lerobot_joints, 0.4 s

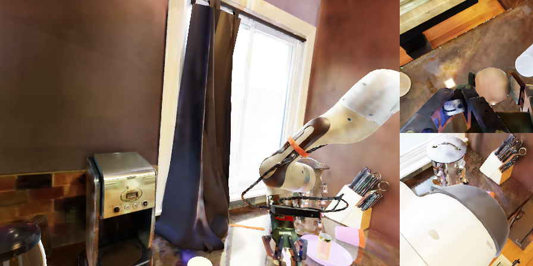R joints -4 6 4 -141 20 116 20, 338 80 92, -49 32 -81, 56 83 0, 45. Camera 50 619 538, 84 -54 -10, -54 -84 8
{"j1.pos": -3.6, "j2.pos": 6.1, "j3.pos": 4.2, "j4.pos": -140.9, "j5.pos": 20.5, "j6.pos": 115.8, "j7.pos": 20.4, "grip.pos": 51}

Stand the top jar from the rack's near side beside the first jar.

{"j1.pos": -3.4, "j2.pos": 6.1, "j3.pos": 4.0, "j4.pos": -140.9, "j5.pos": 20.5, "j6.pos": 115.8, "j7.pos": 20.1, "grip.pos": 78}
